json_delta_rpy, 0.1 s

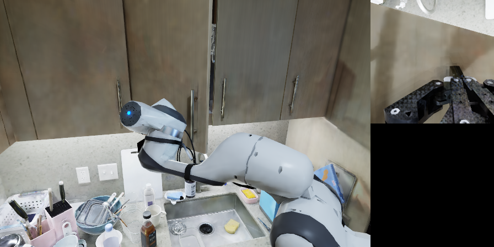R 712 -166 660, 39 -80 -45, 87 48 -10, 0. Camera 101 422 982, 63 -70 -33, -75 -67 0

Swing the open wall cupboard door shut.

{"arm": {"position": {"x": 3.2, "y": -14.9, "z": -0.1}, "rotation": {"roll": 0.1, "pitch": -0.7, "yaw": 1.6}}}
